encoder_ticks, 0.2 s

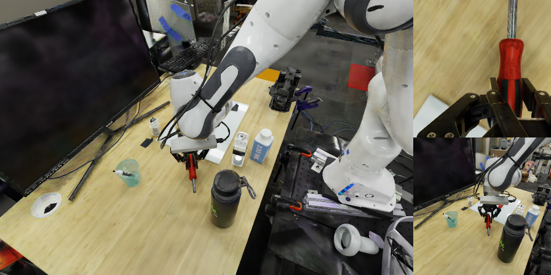R joints 18 25 -3 -126 23 146 51, 510 166 53, -10 18 -98, 84 54 1, 31. Camera 270 560 717, 28 -61 -74, -91 -41 0
2253,2334,2018,617,2312,3713,2628,31

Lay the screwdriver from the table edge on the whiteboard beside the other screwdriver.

2228,2276,1994,544,2327,3718,2640,0
